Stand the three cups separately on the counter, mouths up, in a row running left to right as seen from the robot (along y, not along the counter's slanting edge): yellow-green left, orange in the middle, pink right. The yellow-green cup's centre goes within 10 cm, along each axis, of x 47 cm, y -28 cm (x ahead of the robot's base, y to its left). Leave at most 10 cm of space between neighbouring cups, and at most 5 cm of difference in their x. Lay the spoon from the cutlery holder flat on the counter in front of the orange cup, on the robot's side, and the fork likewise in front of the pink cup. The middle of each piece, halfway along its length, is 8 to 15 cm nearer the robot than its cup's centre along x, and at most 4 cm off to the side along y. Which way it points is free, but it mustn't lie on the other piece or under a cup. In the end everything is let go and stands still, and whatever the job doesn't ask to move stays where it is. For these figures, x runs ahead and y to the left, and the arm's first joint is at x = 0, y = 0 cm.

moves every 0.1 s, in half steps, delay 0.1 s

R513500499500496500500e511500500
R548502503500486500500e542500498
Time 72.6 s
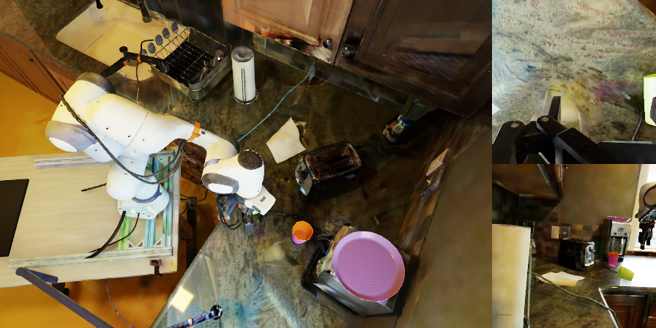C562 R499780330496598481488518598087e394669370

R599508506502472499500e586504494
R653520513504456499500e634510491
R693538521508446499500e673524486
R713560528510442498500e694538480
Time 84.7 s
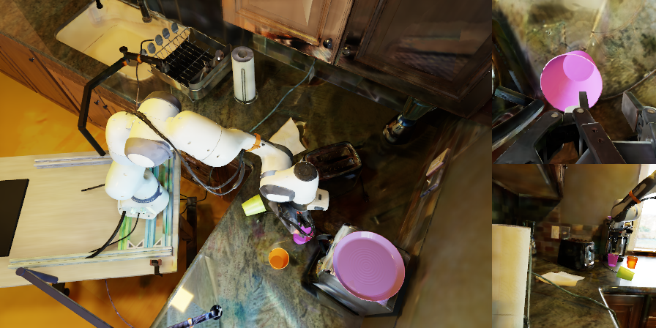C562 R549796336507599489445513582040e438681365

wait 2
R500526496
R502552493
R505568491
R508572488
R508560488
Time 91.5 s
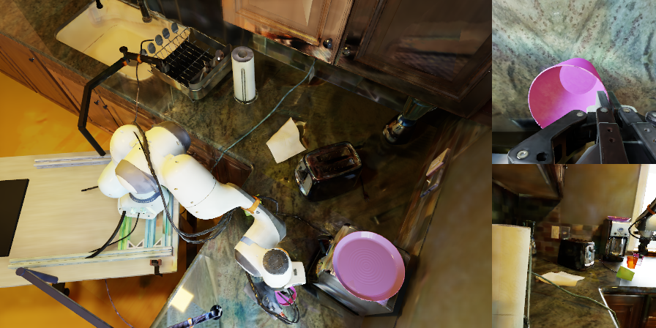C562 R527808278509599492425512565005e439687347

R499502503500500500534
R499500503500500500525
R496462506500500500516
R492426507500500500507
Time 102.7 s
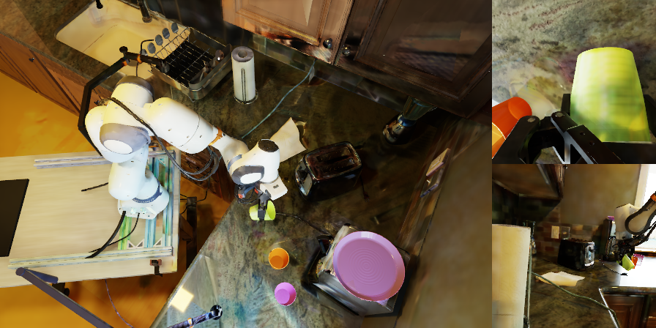C562 R516806347499594467522533592069e422673371

R512494482479538459490
R512494482479536459490
R513496484479536459490
R514498486480536460490
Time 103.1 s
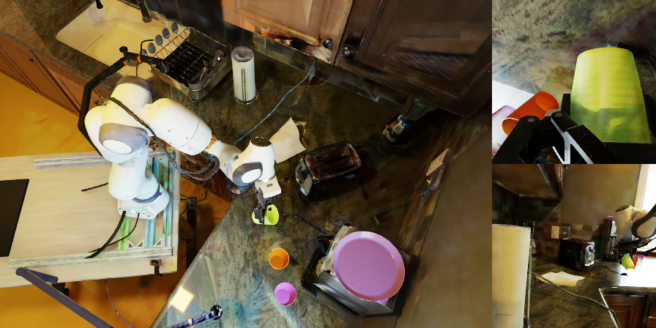C562 R519805342508589454546537581069e422673371

R516502485480536460490
R515504483481536462490
R517504483479536463490
R522502480479538463490
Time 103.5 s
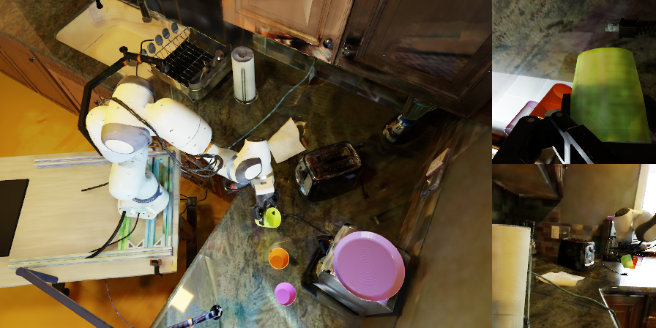C562 R521804339514581444567534566069e423674372

R526502479477536462490
R528502478477536462490
R529504480477536462490
R529506480477536462490
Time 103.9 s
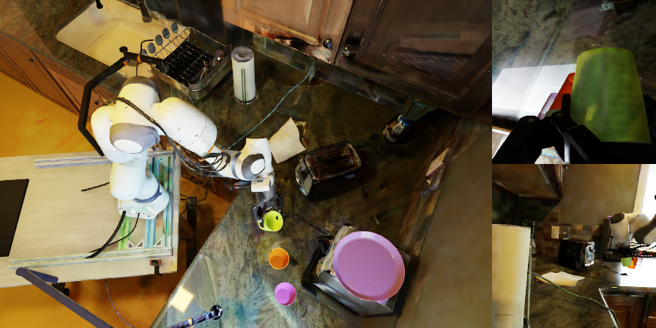C562 R523803335515572432584527547069e427675373

R529506480477534462490
R531506481477534462490
R531510479477534464490
R532514479477534464490
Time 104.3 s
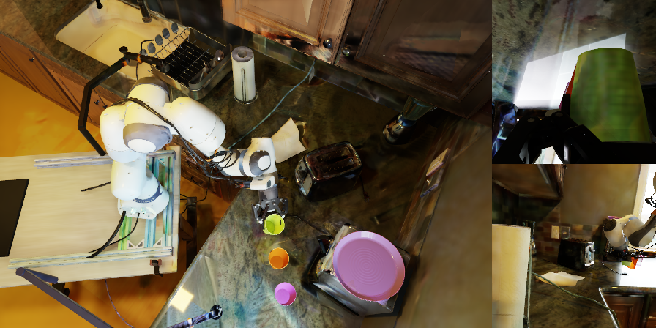C562 R525803331511561422595516526069e434679375

R528544485481526469490
R526572490484518476490
R519576495490508485490
R518566497492502490490
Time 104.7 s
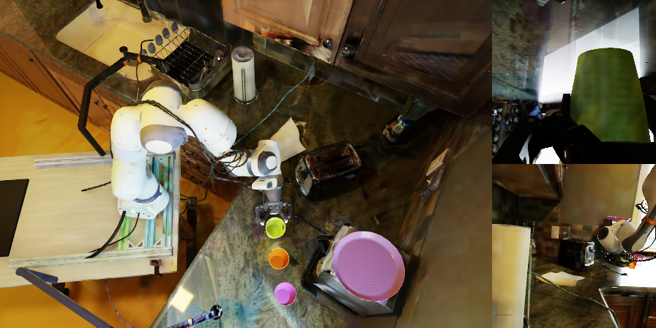C562 R527808328506554416599504510069e442684377

R517540500495498493490
R516518502496496495490
R514504503496496495490
R510502505498494494490
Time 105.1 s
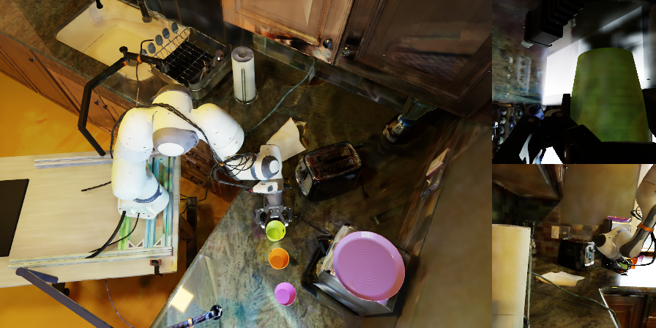C562 R528814328505552415600503508069e448688377

R508504503496494495518
R506506504497494497518
R504508505499496496518
R500506504499498498513
